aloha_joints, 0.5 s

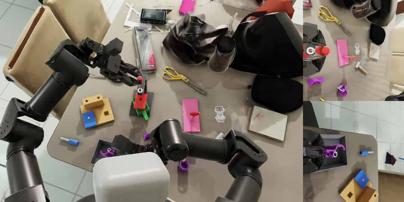R joints -57 -32 68 -133 -96 66 -38, 269 100 120, 18 61 -77, 96 -28 0, 10. L joints -70 33 -50 -86 21 42 -77, 537 22 268, -5 -76 -65, -100 7 0, 19. Camera 32 -48 1164, 42 2 -91, 7 -100 1
[-1.228, 0.574, -0.874, -1.496, 0.375, 0.732, -1.353, 0.20, -0.995, -0.559, 1.185, -2.314, -1.678, 1.148, -0.668, 0.11]

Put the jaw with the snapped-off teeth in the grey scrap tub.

[-1.228, 0.574, -0.874, -1.496, 0.375, 0.732, -1.353, 0.00, -1.088, -0.542, 1.234, -2.295, -1.757, 1.207, -0.644, 0.00]
